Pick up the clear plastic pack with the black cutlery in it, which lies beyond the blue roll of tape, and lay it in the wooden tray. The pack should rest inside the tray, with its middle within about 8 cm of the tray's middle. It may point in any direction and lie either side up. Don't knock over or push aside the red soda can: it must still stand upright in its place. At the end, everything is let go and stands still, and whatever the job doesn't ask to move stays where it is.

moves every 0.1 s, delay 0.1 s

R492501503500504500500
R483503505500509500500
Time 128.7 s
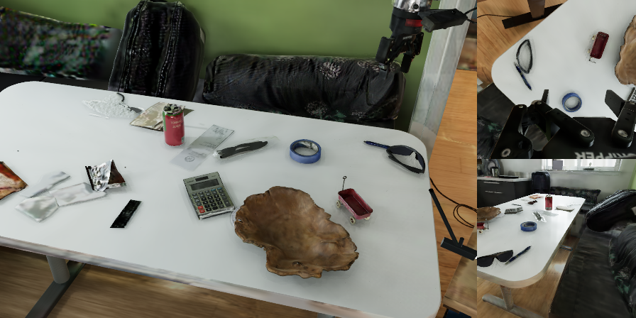C536 R599639531494599491423489437088e689533464

R469505510500516499500
R456507513500521499500
R461507512500517500500
R458509514499518500500
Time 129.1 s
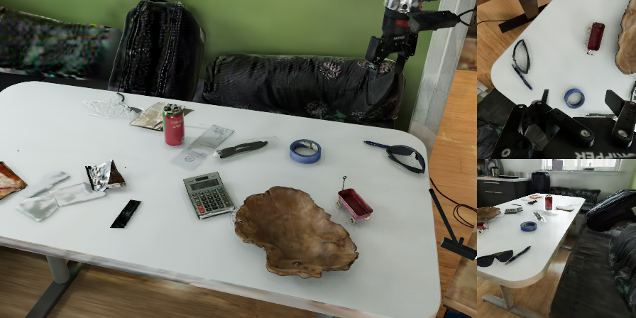C536 R593640532494599492415490448088e685533466

R456510516499521500500
R463507513499518500500
R459508514500519500500
R456510515500521500500
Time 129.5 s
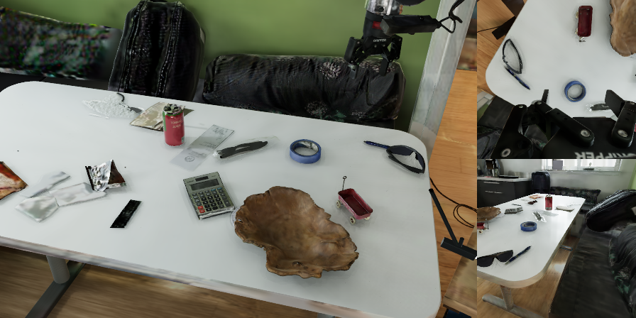C536 R583642535493599492407491464088e677534472

R464508513500517500500
R461510515500518499500
R458512516500521499500
R465509515501517499500
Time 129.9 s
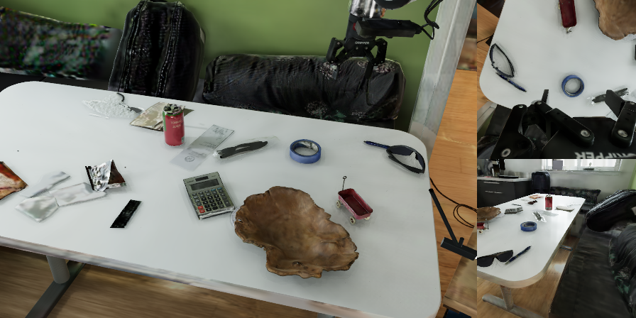C536 R573645538492599493402491481088e669536477

R461512515501518499500
R458515516501520499500
R465512514501517499500
R462514515501518499500
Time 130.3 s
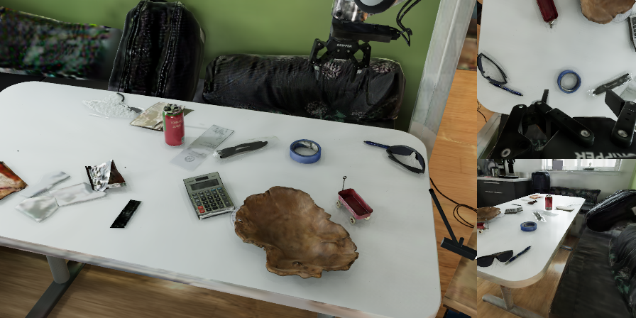C536 R563648541492599494400492499088e662539482

R459516516501520499500
R466512514502517499500
R463516515502518499500
R460518517502521499500
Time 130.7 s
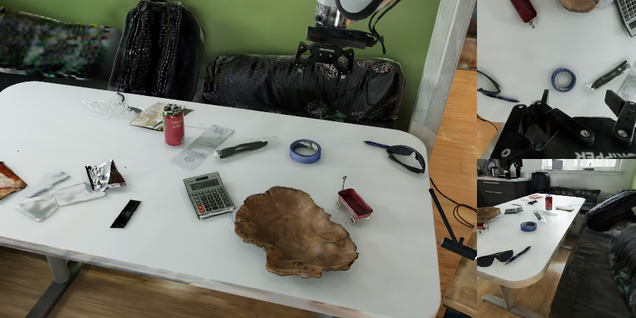C536 R554653543492600495402493517088e654543487

R467514515502517499500
R465518517501518499500
R462520518501520499500
R469516516502517499500
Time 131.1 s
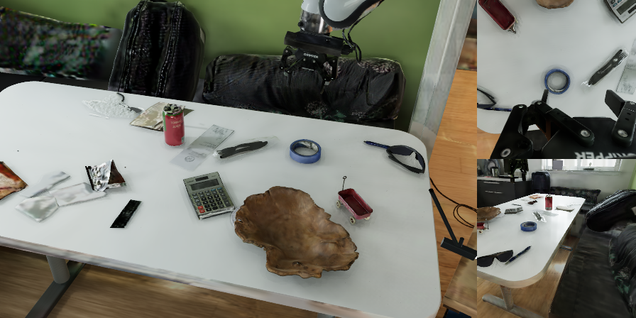C536 R545657545492600496406494534088e646549491

R466519517502518498500
R464522517502521498500
R470517515501517498500
R468520515501518498500
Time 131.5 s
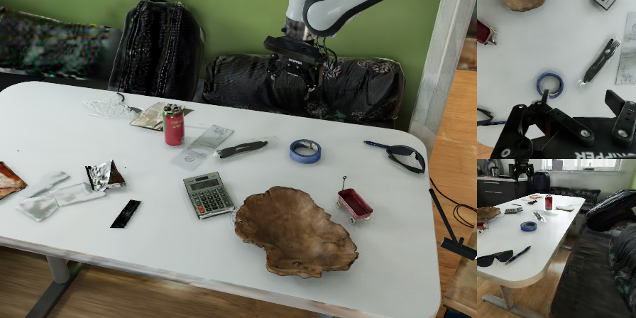C536 R536663548492600498414494550088e639555494

R467523515501520497500
R473518513501517497500
R471522513501518497500
R468525514501521497500
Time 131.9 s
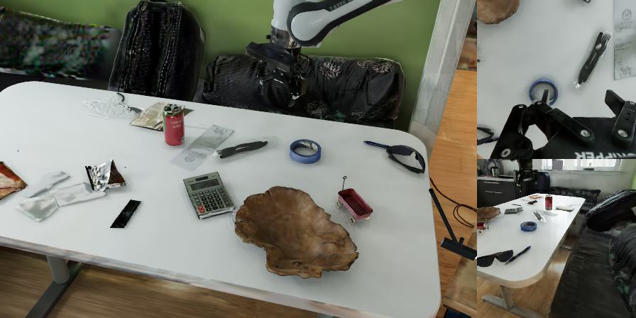C536 R528669551492600499424495564088e631564496

R474519513501517498500
R473522512501517498500
R475522511500517498500
R476521511500517498500
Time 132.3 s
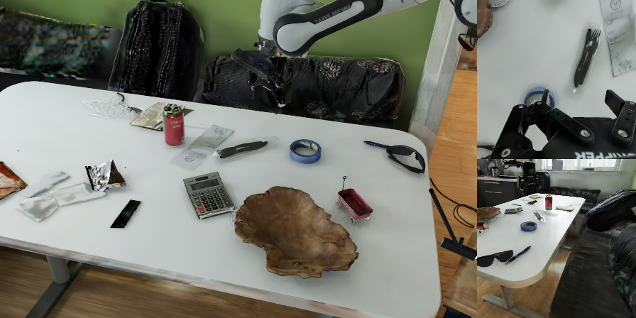C536 R521676553493600501436495576088e625573497

R481515508500513498500
R483514507500511499500
R485512505500510499500
R487510504499510499500
